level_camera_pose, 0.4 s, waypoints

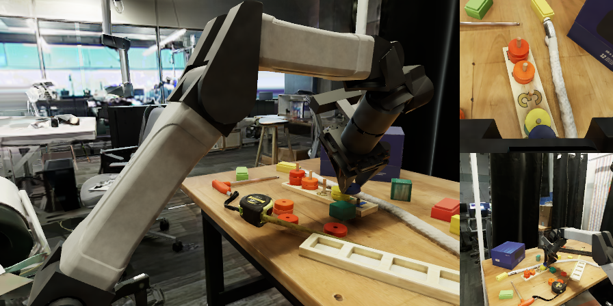R 230 186 556, -7 71 70, 94 -19 28, 33. Camera 234, 0 20 98, 100 2 0
R558546389493571570594481528033

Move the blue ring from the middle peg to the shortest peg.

R559547384495572569593478529018
